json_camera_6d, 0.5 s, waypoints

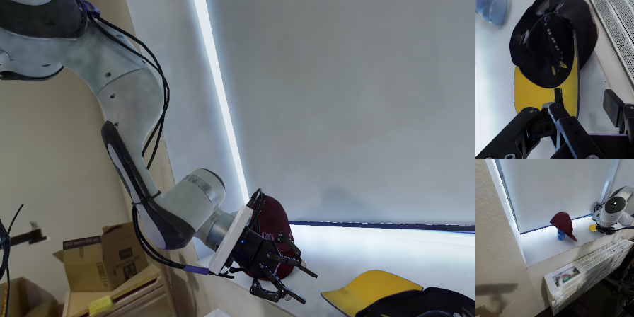R 136 255 468, 84 42 -35, -50 85 -19, 46. Camera 362, -26 -96 1
{"arm": {"position": [0.136, 0.255, 0.468], "rotation": [-0.220, -0.335, -0.916, -0.499, 0.846, -0.189], "gripper": 0.046}}

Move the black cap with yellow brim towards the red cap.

{"arm": {"position": [0.178, 0.273, 0.452], "rotation": [-0.230, -0.325, -0.917, -0.490, 0.853, -0.179], "gripper": 0.046}}
